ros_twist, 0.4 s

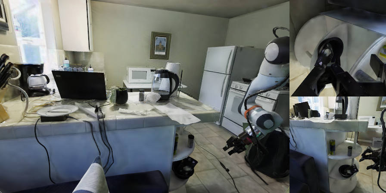R 415 -192 -224, 40 51 -76, 26 73 63, 55. Camera 44 669 337, 82 -50 -28, -51 -86 5

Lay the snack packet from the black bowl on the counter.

twist: {linear: {x: 0.132, y: -0.056, z: -0.204}, angular: {x: 0.06, y: -0.38, z: -0.52}}
gripper: {position: 0.055}
